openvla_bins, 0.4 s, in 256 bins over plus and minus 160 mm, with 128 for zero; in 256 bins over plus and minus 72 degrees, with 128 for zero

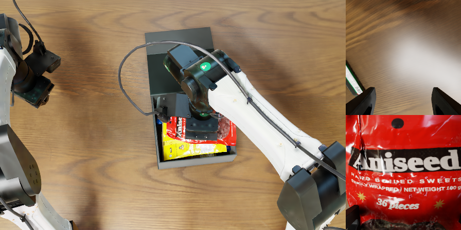R 63 16 804, 1 35 94, 5 -94 35, 77. L -340 -47 851, -9 29 95, 88 48 -7, 52. Camera 901, 0 -34 -94

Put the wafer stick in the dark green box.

124 136 140 127 126 125 214 47 126 135 125 123 103 163
